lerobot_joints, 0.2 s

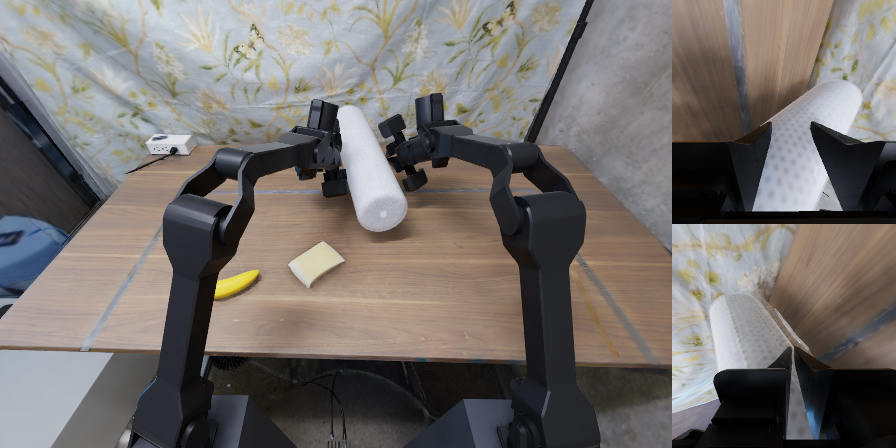R joints 9 133 110 -16 -16 67, 616 -103 110, 70 39 -60, -43 -44 -78, 3. L joints -20 131 106 -12 -1 -111, 594 30 116, 76 -27 -59, 64 15 75, 45. Camera -50 21 542, 69 2 -72, 2 -100 -2
{"right_j1.pos": 9.1, "right_j2.pos": 133.3, "right_j3.pos": 110.5, "right_j4.pos": -16.0, "right_j5.pos": -16.0, "right_j6.pos": 67.4, "right_grip.pos": 3, "left_j1.pos": -20.5, "left_j2.pos": 130.6, "left_j3.pos": 106.2, "left_j4.pos": -12.1, "left_j5.pos": -0.7, "left_j6.pos": -111.1, "left_grip.pos": 52}

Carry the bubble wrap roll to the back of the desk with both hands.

{"right_j1.pos": 11.0, "right_j2.pos": 141.0, "right_j3.pos": 122.2, "right_j4.pos": -19.8, "right_j5.pos": -16.1, "right_j6.pos": 68.2, "right_grip.pos": 4, "left_j1.pos": -18.6, "left_j2.pos": 135.2, "left_j3.pos": 112.4, "left_j4.pos": -13.2, "left_j5.pos": 2.1, "left_j6.pos": -109.1, "left_grip.pos": 52}
